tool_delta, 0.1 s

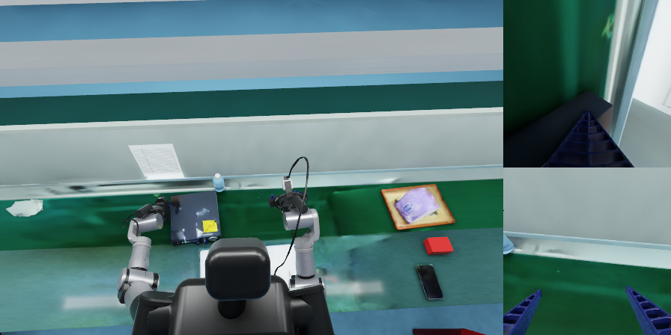R 145 1211 679, -15 60 79, 98 -1 19, 103. L -418 1380 711, 4 72 69, -10 -69 72, 0. Camera 1429, 0 83 56, 100 0 0

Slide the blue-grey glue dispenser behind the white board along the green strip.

L505473495515499497500
